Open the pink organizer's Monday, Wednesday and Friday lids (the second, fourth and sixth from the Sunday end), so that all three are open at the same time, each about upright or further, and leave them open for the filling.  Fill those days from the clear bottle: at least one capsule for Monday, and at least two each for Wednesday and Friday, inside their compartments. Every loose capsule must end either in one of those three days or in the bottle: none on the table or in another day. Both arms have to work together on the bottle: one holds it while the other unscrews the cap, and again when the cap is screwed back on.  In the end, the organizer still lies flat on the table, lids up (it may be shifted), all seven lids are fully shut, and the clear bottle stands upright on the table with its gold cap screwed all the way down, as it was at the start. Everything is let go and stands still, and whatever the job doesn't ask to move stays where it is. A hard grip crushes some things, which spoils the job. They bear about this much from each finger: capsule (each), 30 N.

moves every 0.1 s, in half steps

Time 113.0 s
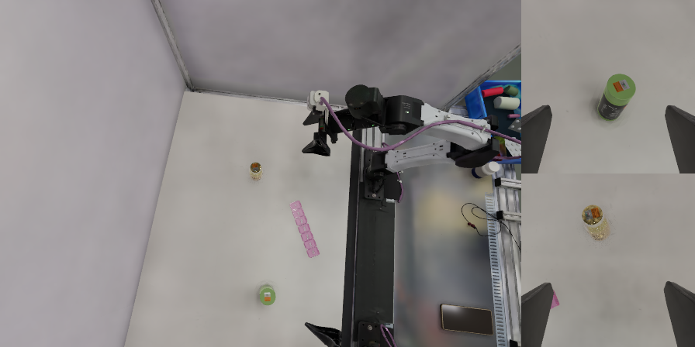C574 R535691329414551503510511599089 L528699196411518542539480590089

R502514487490504495472 L507514526497510500475
R507528475482506492472 L512528553492520499475
R509542465472510487480 L518542575489528499483
R510538469477508489500 L512528559491520502500
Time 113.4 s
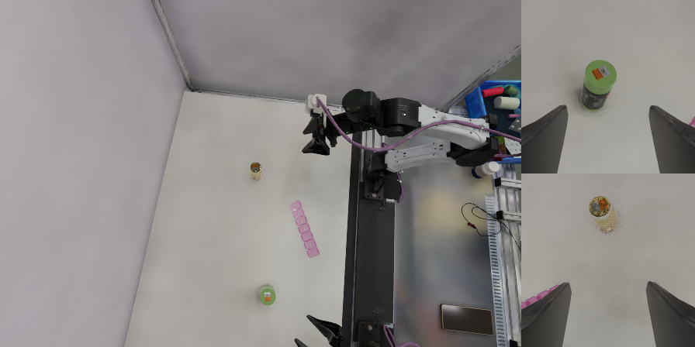C574 R535695326416554501512517598061 L531705204418523552548480585064

R510534469474510488500 L504520553490518506500
R511534467474512488500 L501514555491518511500
R512540460470514487500 L507518574489524512500
R509530468475512490500 L503514558494520511500
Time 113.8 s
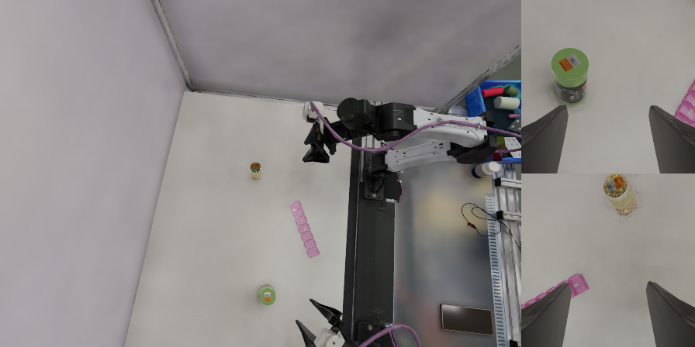C574 R537701321420560497517527595061 L534712213426528560558484580064

R510530469474514488500 L502510557494518511500
R510530469472514490500 L501506558496520514500
R511540461468514488500 L507510577493526514500
R510532469475512490500 L506508564495522512500
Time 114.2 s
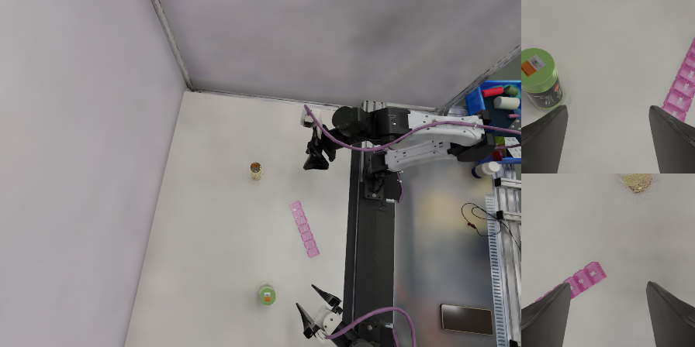C574 R538708316424565494524537590061 L536718223434533567567487573064

R508526466474512491500 L505508563495522512500
R505522463472512493500 L504506565499522514500
R508532458468512491500 L509508580499528514500
R505524466475510493500 L507502566501522513500
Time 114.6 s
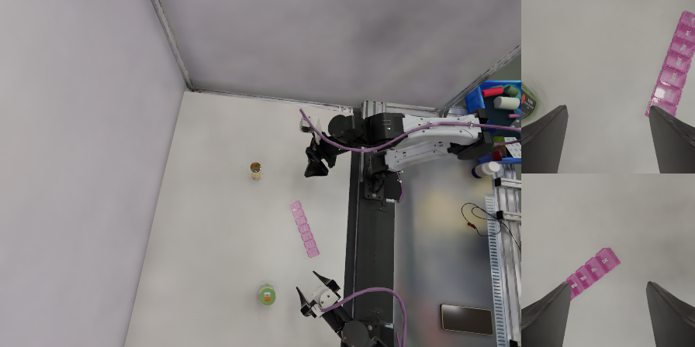C574 R540714312429569490532545584061 L537725232442538572575491565064

R501520465473512494500 L509502567501524513500
R498518462470512497500 L511498573502526514500
R501528453466512492500 L514504589501532513500
R499522463472508495500 L512498574502528511500
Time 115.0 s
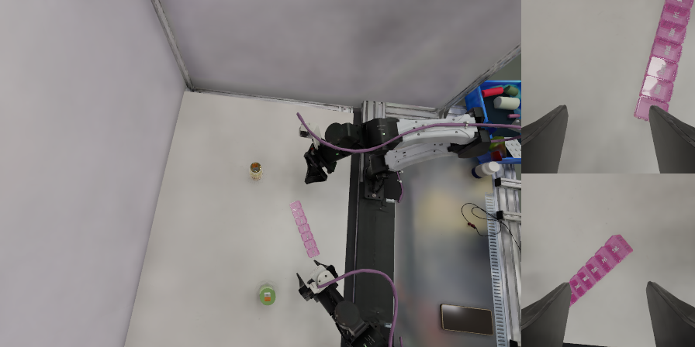C574 R542719308432572486540552576061 L540733240451545575582493557064

R498516462470508497500 L511486579503530513500
R495518459469510495500 L507470590509532516500
R500528452466510492500 L512476607508536515500
R500520457472508495500 L509474588509530513500
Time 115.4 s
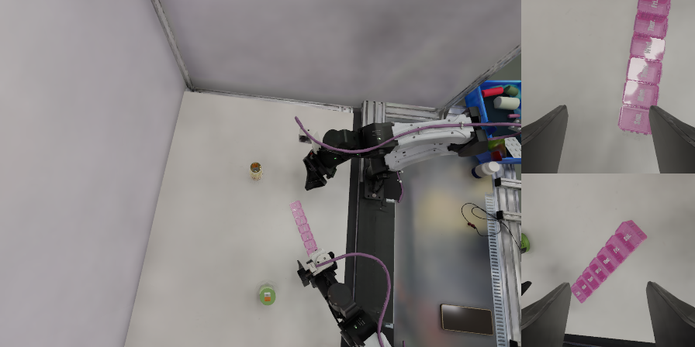C574 R543724303435574480546558567061 L542739249461549578588495547064

R498522459471510494500 L507478587511528512500
R497524454468510494500 L504480592512528513500
R499530450465512491500 L502486605511528512500
R502542442460512488500 L499496608511526512500
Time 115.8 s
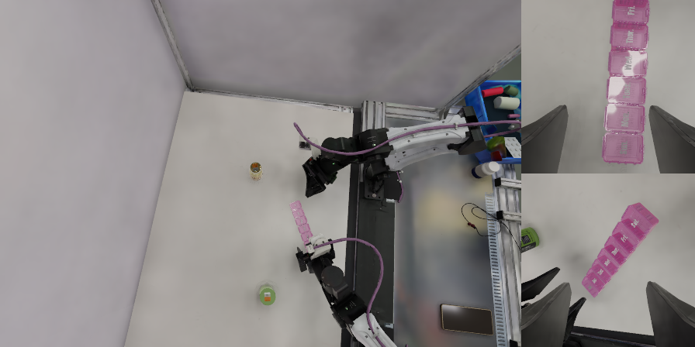C574 R544730298438574474552563557061 L543745259469552580593496538064

R498546440460514488500 L495494600512520511500
R496540445462512491500 L489486590516516512500
R489532454469510495500 L488478580516512512500
R483520462477508501500 L489472569518510511500
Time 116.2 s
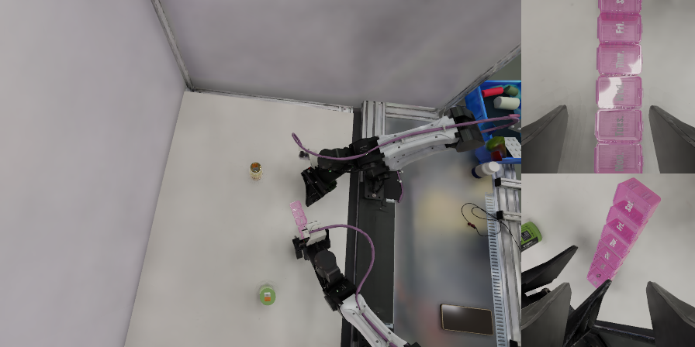C574 R546739291443575467560566545061 L542751267473553581594497534064

R481516469483504505500 L489468563518508511500
R483512472488502505500 L491468559518508511500
R484510479491502505500 L494470553515508511500
R486508481491502505500 L494468551514506509500
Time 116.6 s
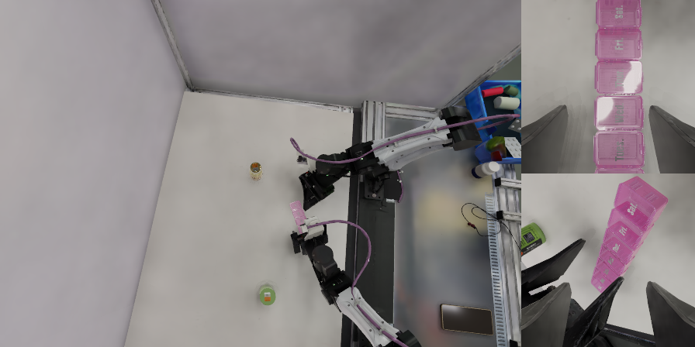C574 R545742288442573464561568541061 L541753271474552581594497533064

R488510484493502504500 L494466548514506509500
R491512487494502502500 L493466546514506509500
R492510485 L492470545514506509500
R494508487 L493470541514504509500
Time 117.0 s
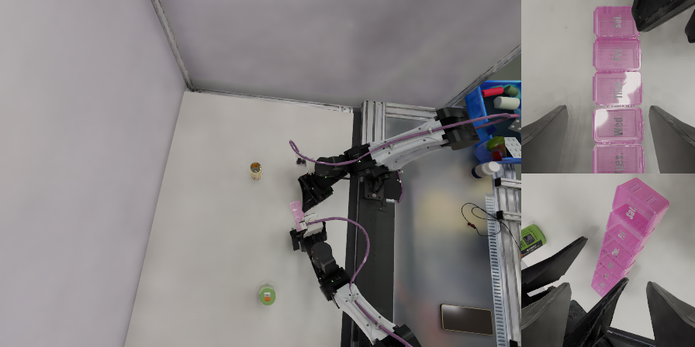C574 R544745287442573463561569539061 L541753273474551582595497532064

R494502490 L495468537514504509500
R493500493 L496464535514504509500
R493498495 L495460534514504509500
R496500496 L495464531512504508500
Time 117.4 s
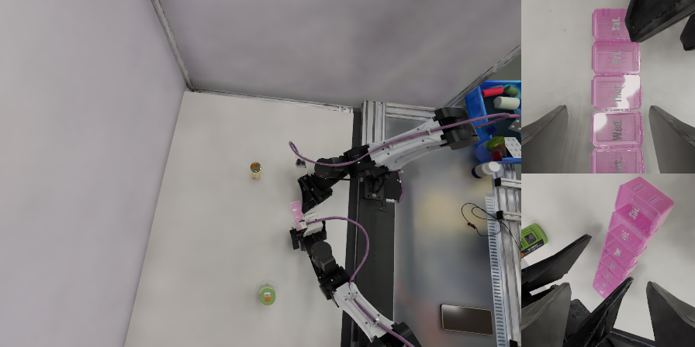C574 R544745286441572463561570539061 L541753274474550582595497532064

R496500496 L495464531512504508500
R499500496 L495466528511504509500
L497478518508504506500
L498492507
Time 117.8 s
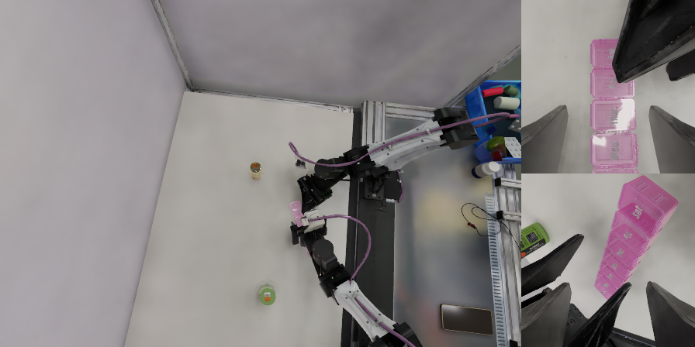C574 R543745285441571462560570538061 L540749278473545585595499530064

hold
L500504497
L500504497
L500502497
hold
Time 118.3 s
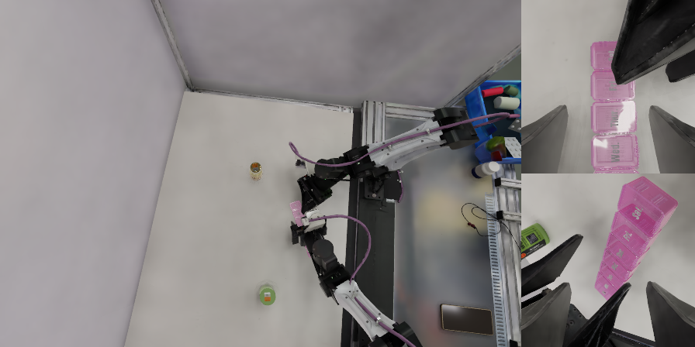C574 R543745286441571462560570538061 L540749278474545586595499530064

hold
L500502497
hold
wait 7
L504516499499496499492
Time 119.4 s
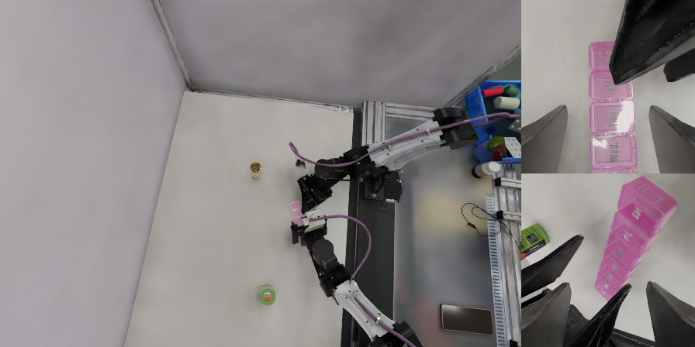C574 R543745286441571462560570538061 L540749278474544586596499529063

L507528502497494500492
L506538500497494500494
L506542500499494499500
L506536500
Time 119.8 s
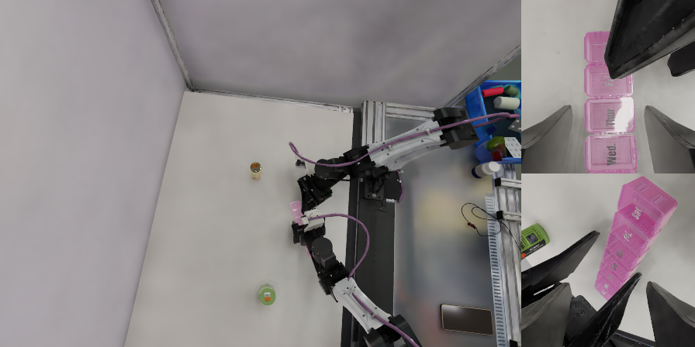C574 R543745286441571462560570538061 L541754278474547585596499529057

L501532499503494500500
L503524497
L504518496
L506510495
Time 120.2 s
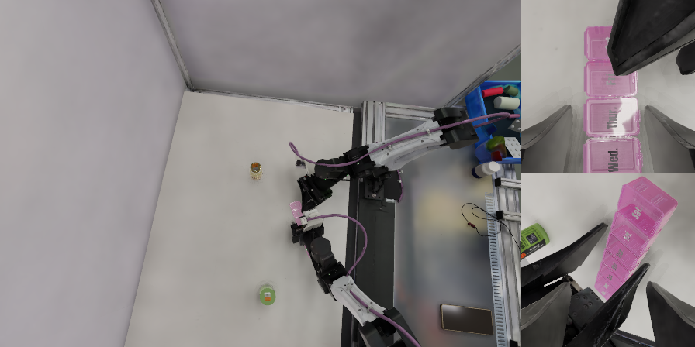C574 R543745286441571462560570538061 L540756279474546585595499530057

L506506495
L507508493500496500460
L507510493500496500460
L506508495500498500460
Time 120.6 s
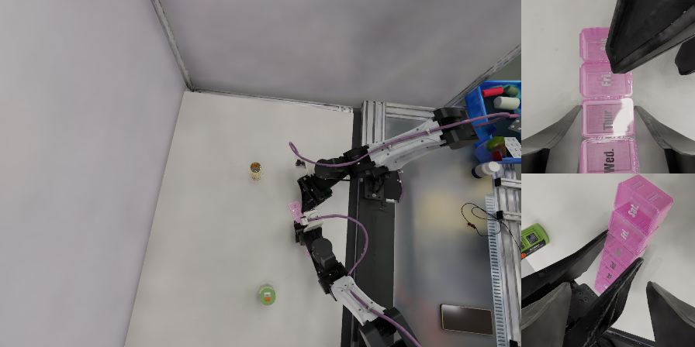C574 R543745286441571462560570538061 L540756279473545585595500531039

L504508496499498499461
L503508497499498499461
L503508497499500499461
L503508497
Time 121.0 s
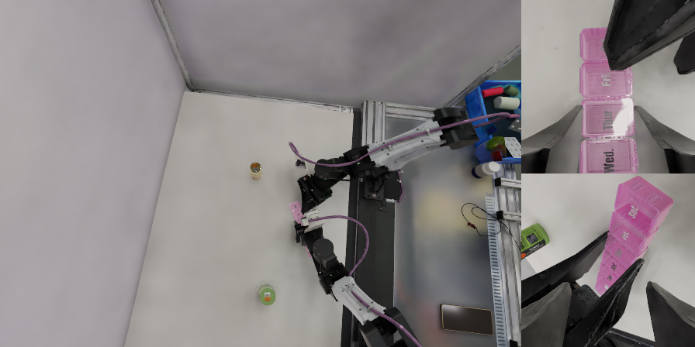C574 R543745286441571462560570538061 L541756279472545585595499532039

L503508497
L503508497
L503508497
L491500484496490498490
L481494469496480498490
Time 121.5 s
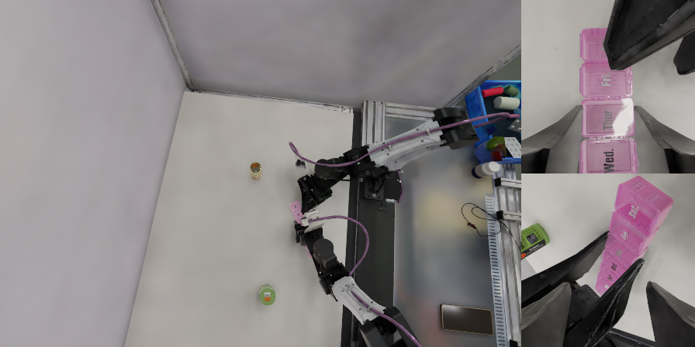C574 R543745286441571462560570538061 L541756278471544585595499533039

R484506488 L469494453496468498490
R468512475 L460494439496458498490
R451516466 L457500442496460498490
R440508465 L459506451497464500490
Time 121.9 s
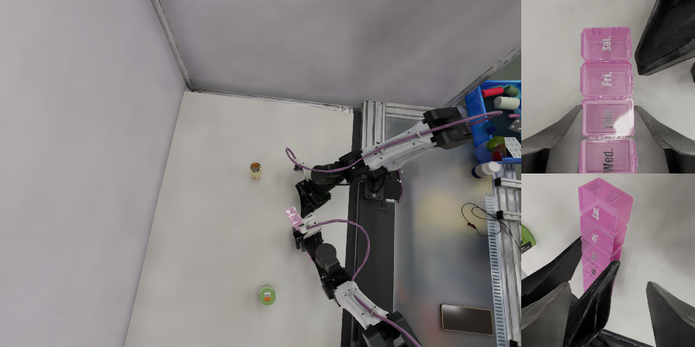C574 R543750283446575463564566540061 L538756273460544580589499545039

R434486470496504511500 L466506461497472500490
R435480475495504515500 L475506469496480498490
R442486479496504514500 L482506473494486500490
R450494483496502511500 L484506476493488498490
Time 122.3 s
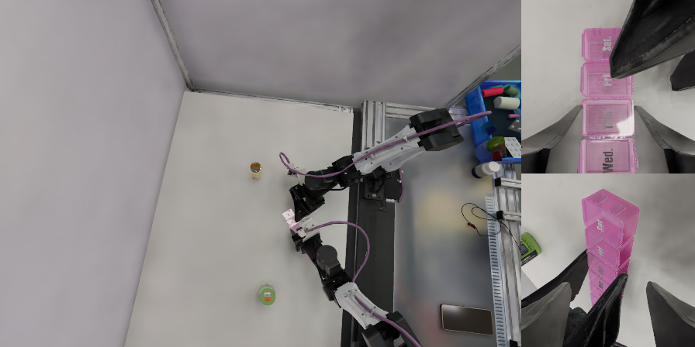C574 R538752280445574462563567540061 L536756272455543578587498550039

R456492486498502510500 L486506478493490498490
R458490486496502511500 L487508479493492498490
R460488488496502511500 L487510479493492498490
R461492486496502511500 L488512481493492498490
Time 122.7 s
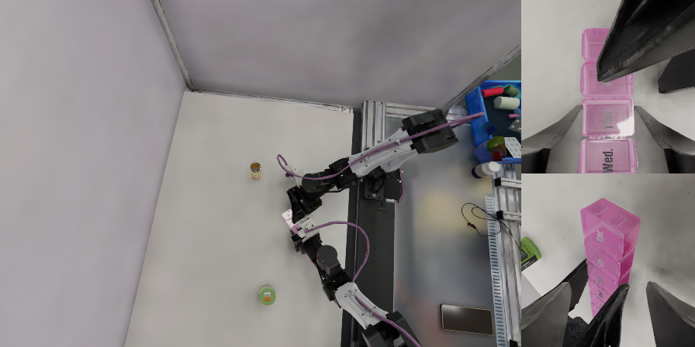C574 R536753279444574462563567539061 L536756272455543578586498551039

R462496488498502510500 L488514481493492498490
R464496489498502510500 L491514481493494498490
R467492489498502510500 L491514481493494498490
R469486492498502510500 L493514483493496498490
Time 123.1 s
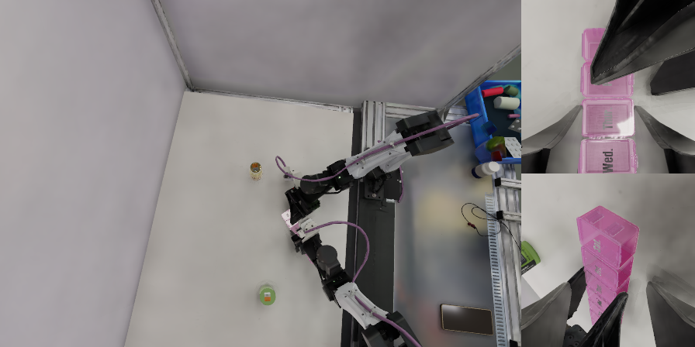C574 R535755278444574462562568539061 L536756271454543578586499552039

R472484493497502508500 L493514483493496498490
R473486494498502507500 L493514483493496498490
R475486496498502507500 L493514483493496498490
R478488496498502507500 L494514484493496498490
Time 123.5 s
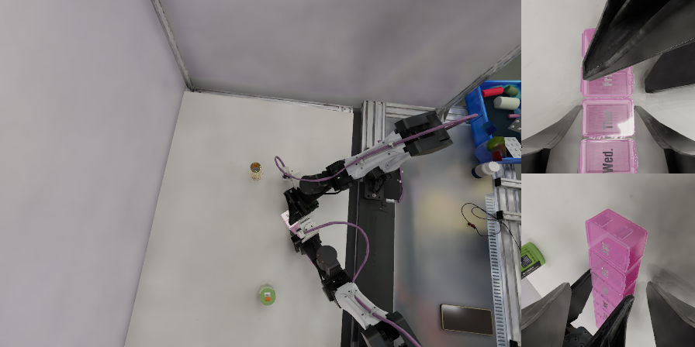C574 R533754277442572462561569539061 L535756271454543577585499552039

R483490496 L494514484493496498490
R492494499 L495514486493496498490
L497514487493498498490
L498514489493498498490
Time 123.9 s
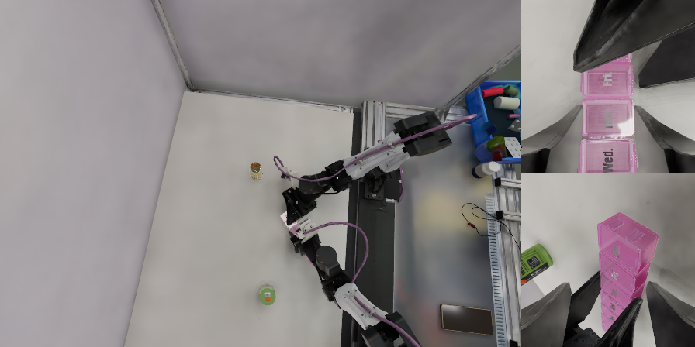C574 R532753277441571462560570538061 L535756271453543577585499553039

L499514490493498498490
L501514489
L502514490
R496504501 L502512490
R491508502 L502512490
R490510501 L502512490
R487508498 L502512490
R486502493 L501512492
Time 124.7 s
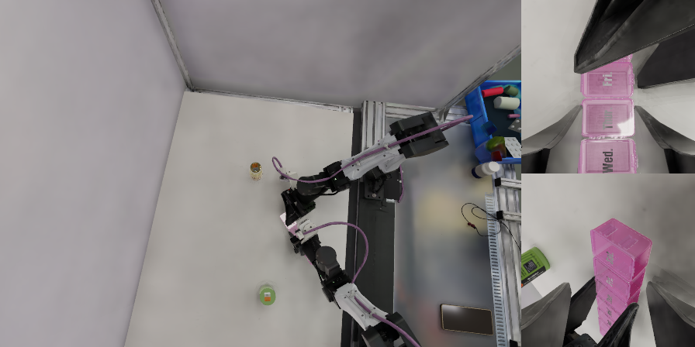C574 R531755277441572462561570538061 L534756270452543576585499553039

R485498492 L502512493
R488496495 L502510496
R493498498 L502510496
L502510496
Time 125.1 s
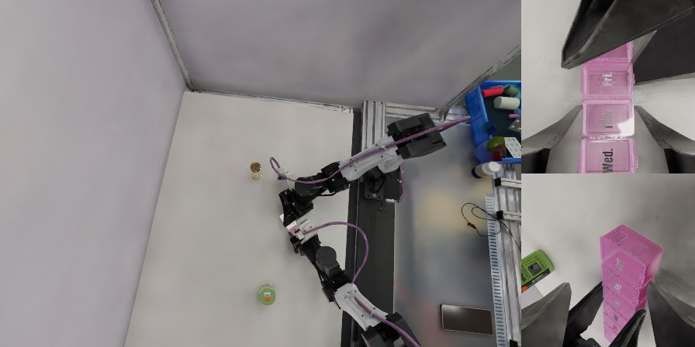C574 R529754276441571462560570538061 L534756270452543576584499554039

L502510496
L502510496
L502510496
L502510496
L502510496
R496488498 L503510497
R492478494501498499500 L502510496
R493464495 L503510497
R496454496 L506510498
R501450499 L508510501
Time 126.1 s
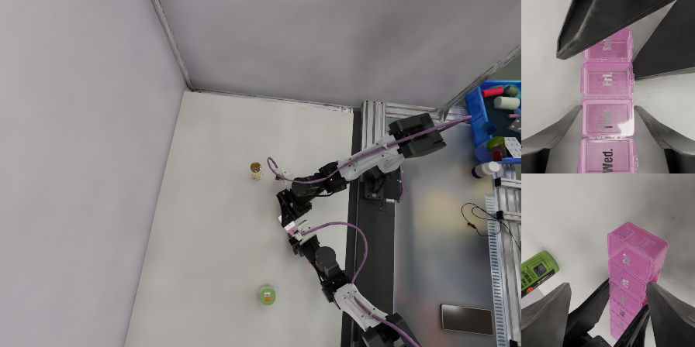C574 R527751276442573463562569539061 L533756269450544575583499556039

R504444499 L510510502499506499490
R504450499 L511510504499506499490
R510468499 L513510502499506499490
R515488502 L511512501497506497490
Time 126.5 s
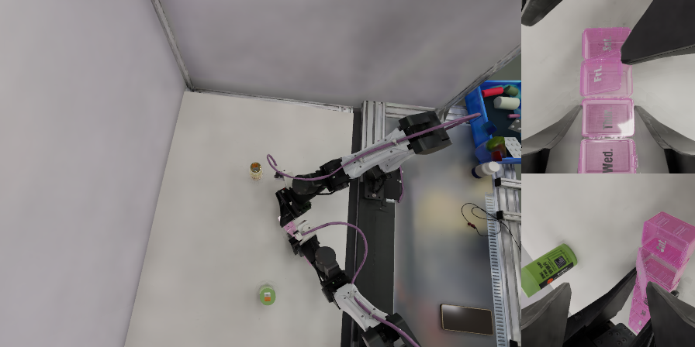C574 R525745275440570462559571538061 L533756269450544575583499556039

R518498503 L511512501497506497490
R518504503 L511512501497506497490
R517506504 L511512501497506497490
R517508504 L511512501497506497490
R515514502 L511512501497506497490
R515520502 L513512502497506497490
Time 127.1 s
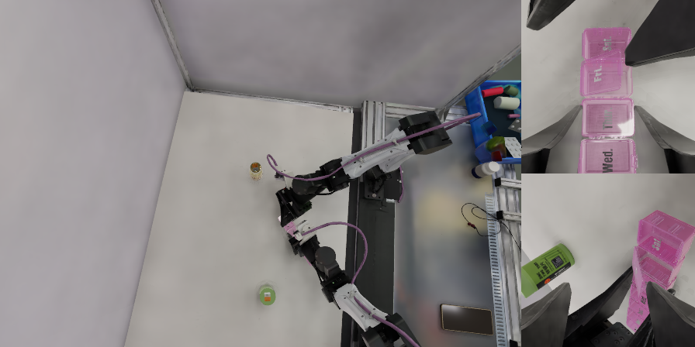C574 R526745275440571462560571538061 L533756269450544575583499556039

R515520502 L511512501497506497490
R518522503 L511512501497506497490
R520524504 L513510502497506497490
R520524504502498493500 L513510502497506497490
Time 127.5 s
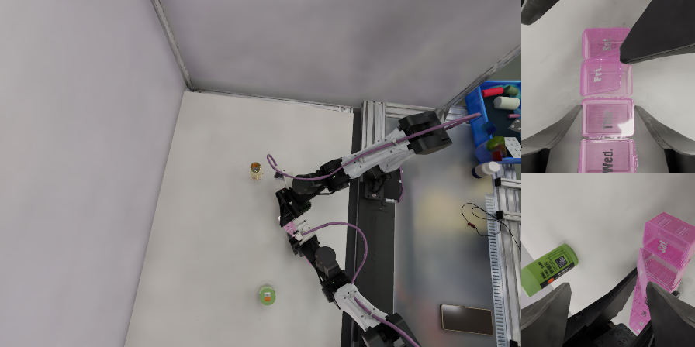C574 R525744275439570462559572538061 L533756269450544575583499556039

R522524504502498493500 L513510502499506499490
R520522504502498493500 L511510504499506499490
R513514502 L511510504499506499490
R506504500 L511512501497506497490
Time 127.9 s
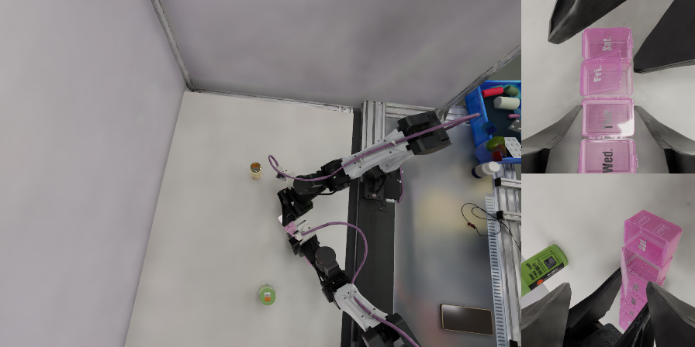C574 R527747276441572463561570538061 L533756269450544575583499556039

L511512501497506497490
L511512501497506497490
R493498493 L511512501497506497490
R484496488 L511512501497506497490
R473494481 L513512502497506497490
R461482473 L511512501497506497490
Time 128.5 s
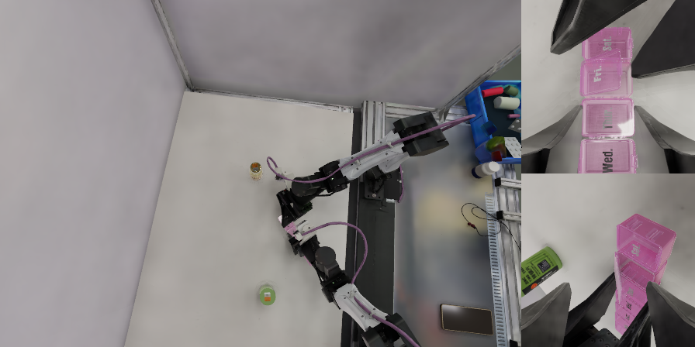C574 R527749275443573463562568539061 L533756269450544575583499556039

R463474476 L511512501497506497490
R465472478 L513512502497506497490
R470478481 L513510502497506497490
R468480482 L511510501497506497490
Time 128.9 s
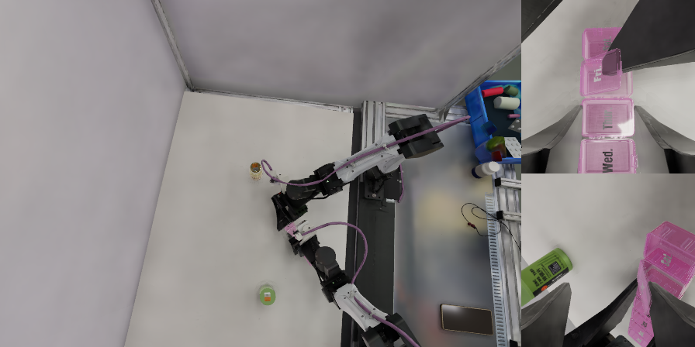C574 R523748272443572462560569540061 L533756269450544575583499556039

R473482484 L513510502499506499490
R475482487 L511510504499506499490
R475482487 L513510502499506499490
R473482484 L511512501497506497490
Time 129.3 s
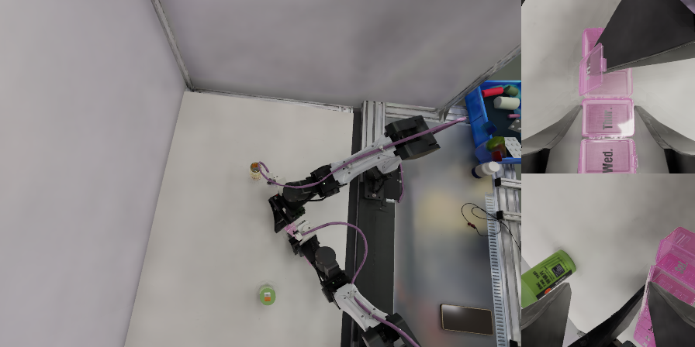C574 R521748271443573461561569540061 L533756269450544575583499556039

R470482484 L511512501497506497490
R475482487 L511512501497506497490
R479482492 L513512502497506497490
R485482495498504504500 L511512501497506497490
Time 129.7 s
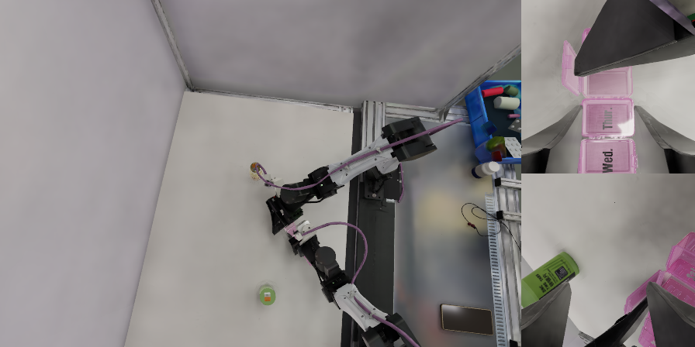C574 R519748269443573461561569540061 L533756269450544575583499556039

R485482495 L513512502497506497490
R485482495 L513512502497506497490
R485482495 L511512501497506497490
R486484496 L513510502497506497490
R489486496 L513510502497506497490
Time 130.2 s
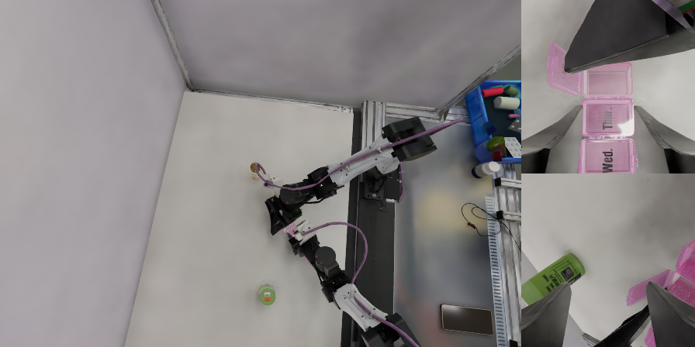C574 R518746269442572461560570539061 L533756269450544575583499556039

R494494500 L513510502499506499490
L511510504499506499490
L513510502499506499490
L511512501497506497490
R519496510 L511512501497506497538
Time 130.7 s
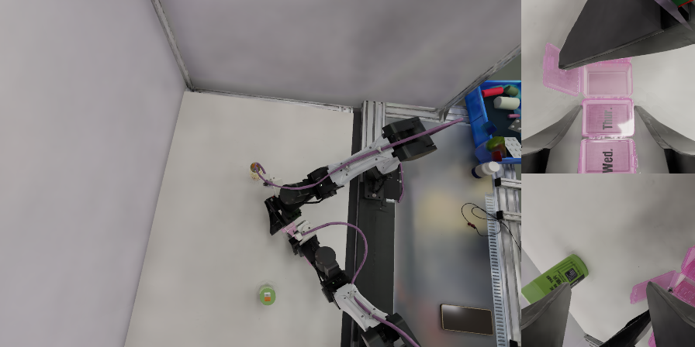C574 R517745269441571462560570539061 L533756269450544575583499556040

R537492518 L513512502497506497538
R552490529 L513512502497506497535
R563492538 L507488520505508503500
R560496541 L512474513505508503500
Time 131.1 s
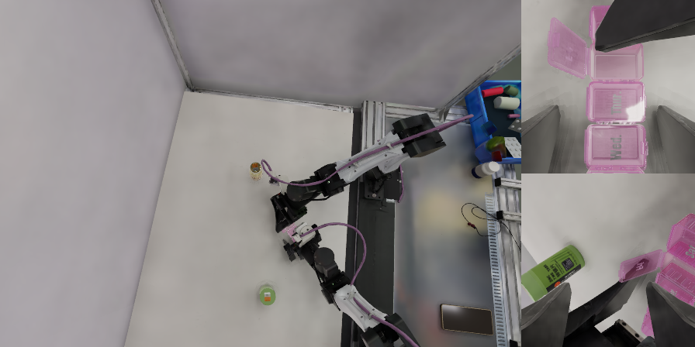C574 R522743271440570461559571538061 L533759266450548572582500557076

R559506539 L514460504505506503500
R555514535502496496500 L515450490505504503488
R552518529502496496500 L517438483507504502488
R549516510502494496500 L522432480511504506491
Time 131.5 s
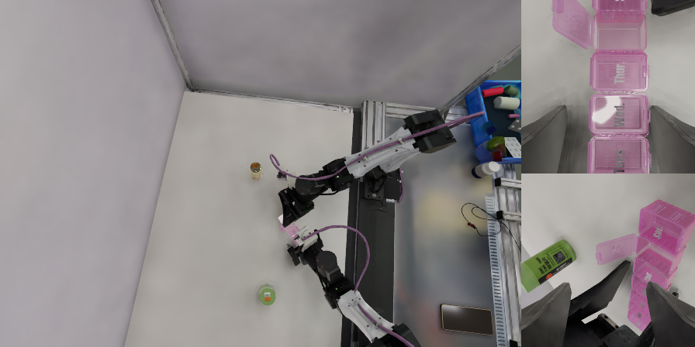C574 R528743275440571463560571538061 L536759260451553569582501557064

R548514497502494496500 L525426483515506508500
R553516475 L525432486519506510500
R556520461 L520436493523504511500
R549522468 L511438512526504512500
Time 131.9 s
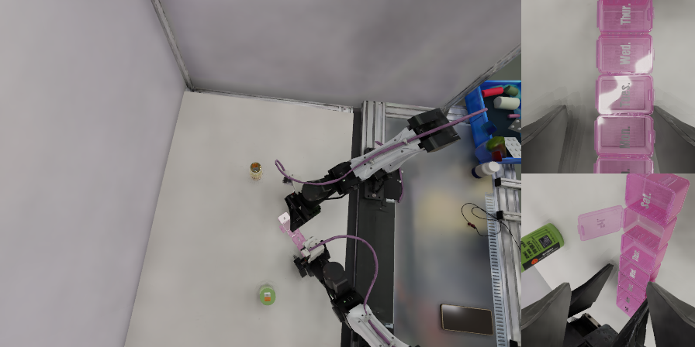C574 R535745270443572460559569541061 L541759251452557567582501557064

R533524477 L503438527526504512500
R518522484500508503500 L495432542528504513500
R517522483498506504500 L492432545528504513500
R517526483 L492432545528504513500
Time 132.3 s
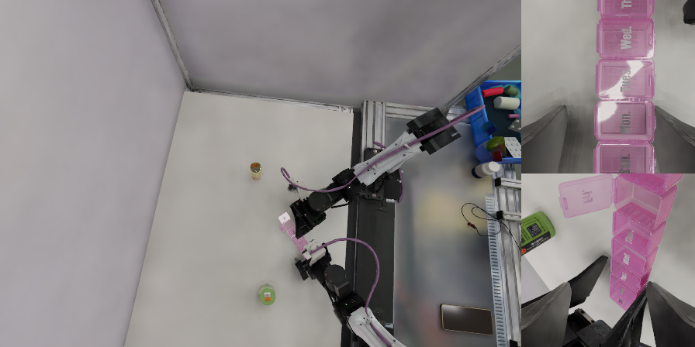C574 R538747265443572460559570541061 L542759250452557567582501557064

R510524494 L492432545528504513500
R504528499 L492434545528504513500
R504530502 L492440542526504512500
R504532502 L489450533522502510500
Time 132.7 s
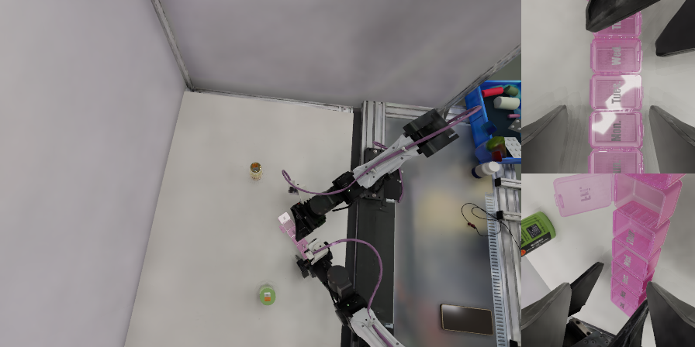C574 R538749264442571461559570539061 L542755253452551571583501556064

R507536502 L491464526517502507500
R506534500 L493474519512502505500
R505528503 L496482514508500503500
R507520505 L497488508
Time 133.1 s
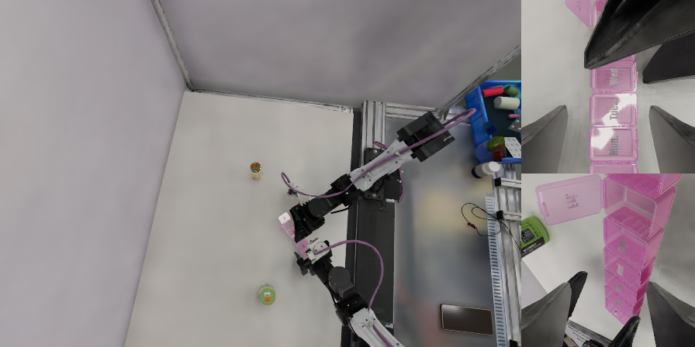C574 R537752263442571461560570539061 L541751255450546574583500556064

R509516508 L498496504
R509514508
R511516509
R511516509
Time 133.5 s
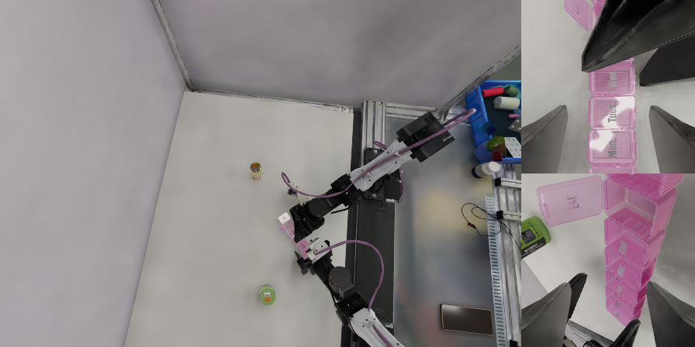C574 R538752263442571461559570539061 L541751255450545574583500556064

R509514508
R504508504
hold
hold
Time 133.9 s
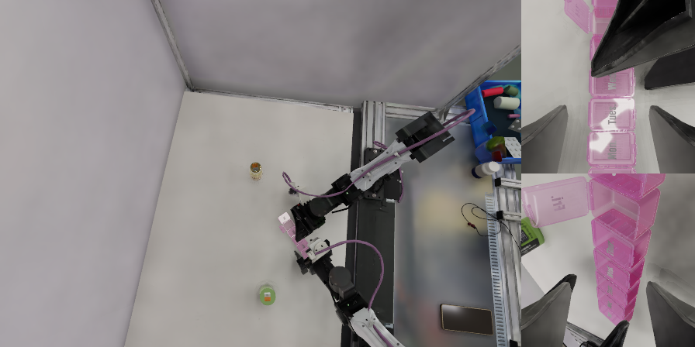C574 R538753264442571461560570539061 L541750256450545574583500556064

hold
hold
R501502501
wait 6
L503516500497502500492
L504528502497504500492
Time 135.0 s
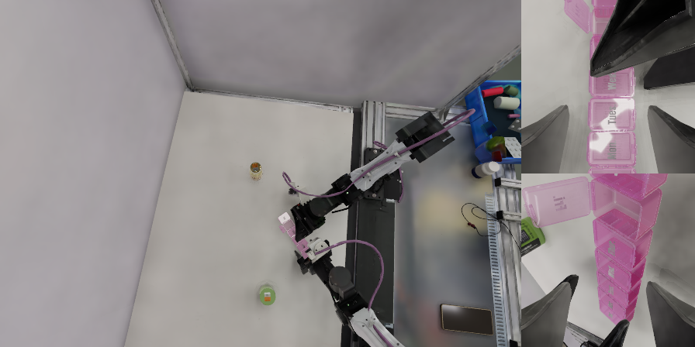C574 R538753264442571461560570539061 L541751256450545574583500556059

L505538503497504500494
L507542505
L507528505
L505514503
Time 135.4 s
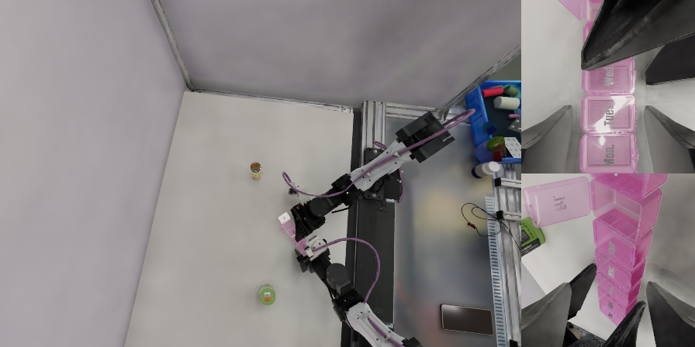C574 R538753264442571461560570539061 L541756256451547574583500555056

L504504499
L504504496
L505508493
L506510492500502500460
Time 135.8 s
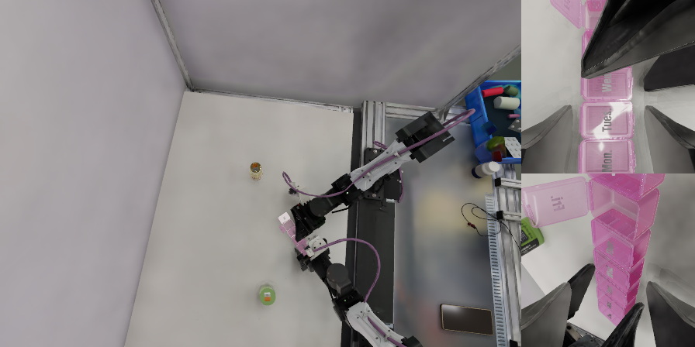C574 R539753264442572461560570539061 L541755257451545575583499555051

L505512490499502499460
L505514490496502498460
L506514492496502498462
L506514492495502497462
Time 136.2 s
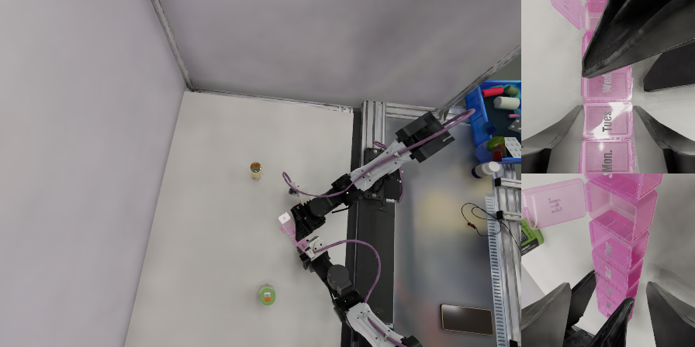C574 R539753264442572461560570539061 L541755257451543575583499555038

L506514492495502497462
L505514493495502497490
L503514492495502497490
R497504503 L503518492495500497490
